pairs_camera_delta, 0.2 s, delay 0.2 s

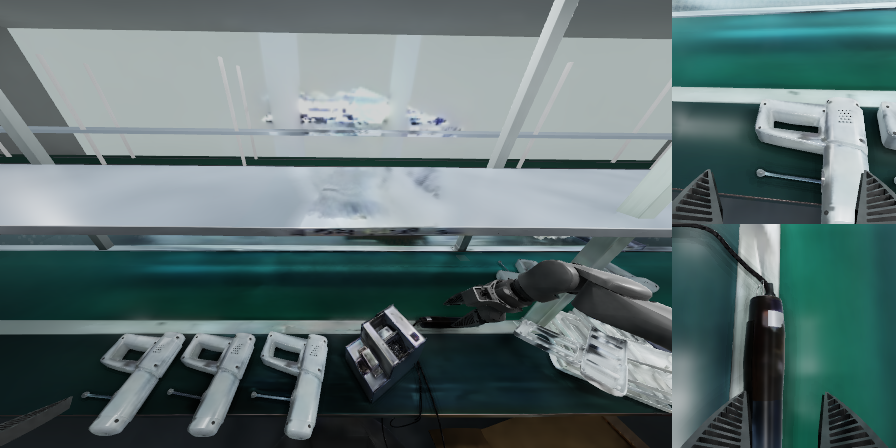R 410 318 665, -27 60 75, -1 -78 62, 60. L -600 355 360, -17 25 95, 99 3 16, 119. Base. Camera 665, 1 -86 -51

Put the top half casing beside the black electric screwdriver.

R: position x=+40 y=-14 z=-46 rotation rx=+5.7 ry=+6.0 rz=+6.8 grip=+1 | L: grip=+1
